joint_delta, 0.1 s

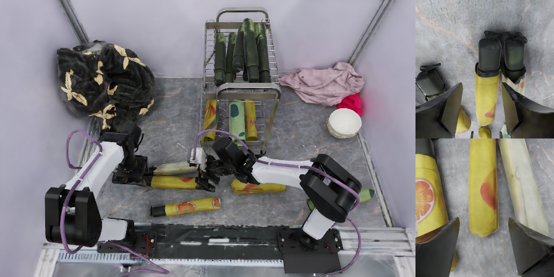R joints 51 96 50 6 -29 -21, 207 65 78, 5 83 -55, 100 -7 -1, 65. L joints -7 78 53 -66 -7 -94, 208 264 81, -1 10 -99, 100 -5 -1, 51. Camera -158 12 962, 51 2 -86, 0 -100 -2

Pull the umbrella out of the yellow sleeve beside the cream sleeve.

R507527492538506506501 L500501499506498501501
